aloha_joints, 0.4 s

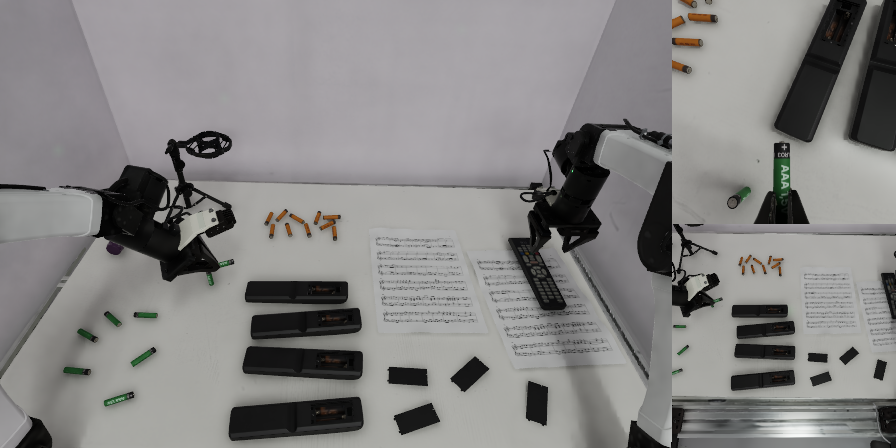R joints -4 127 112 -73 0 -6, 439 -427 94, 4 0 -100, -5 100 0, 62. L joints -13 95 60 -25 28 47, 361 235 104, 30 -55 -78, -91 -40 -7, 9. Camera -176 7 670, 76 0 -65, 1 -100 2
[-0.230, 1.664, 1.050, -0.442, 0.497, 0.820, 0.10, -0.066, 2.209, 1.951, -1.267, -0.007, -0.107, 0.66]

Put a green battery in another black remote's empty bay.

[-0.413, 1.864, 1.340, -0.651, 0.444, 0.828, 0.00, -0.066, 2.209, 1.951, -1.267, -0.007, -0.107, 0.66]
